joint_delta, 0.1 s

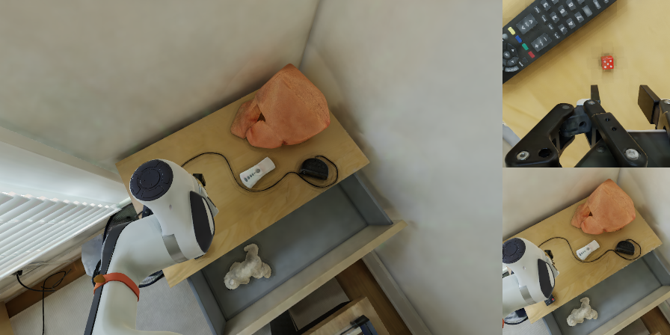R joints 27 30 -25 -109 16 137 112, 631 26 78, 1 -2 -100, 87 -49 2, 44. Camera 490 -70 750, 24 -13 -96, -47 -88 0

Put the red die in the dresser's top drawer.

R486529518539524485498501
